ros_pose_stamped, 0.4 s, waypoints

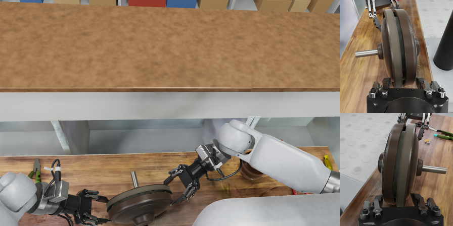R 291 101 106, -30 62 -73, 90 44 0, 58. L 251 280 109, 3 -69 -72, -100 -3 -1, 52. Camera -9 203 996, 57 -12 -81, -8 -99 10
right_pose: {position: {x: 0.2912, y: 0.1009, z: 0.1063}, orientation: {x: -0.489, y: -0.790, z: -0.197, w: 0.314}}
right_gripper: {position: 0.0585}
left_pose: {position: {x: 0.2507, y: 0.2795, z: 0.1093}, orientation: {x: 0.664, y: -0.647, z: 0.273, w: 0.257}}
left_gripper: {position: 0.0520}

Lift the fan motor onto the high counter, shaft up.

right_pose: {position: {x: 0.3084, y: 0.0965, z: 0.1905}, orientation: {x: -0.458, y: -0.811, z: -0.276, w: 0.240}}
right_gripper: {position: 0.0178}
left_pose: {position: {x: 0.2708, y: 0.2594, z: 0.1854}, orientation: {x: 0.628, y: -0.680, z: 0.331, w: 0.184}}
left_gripper: {position: 0.0109}
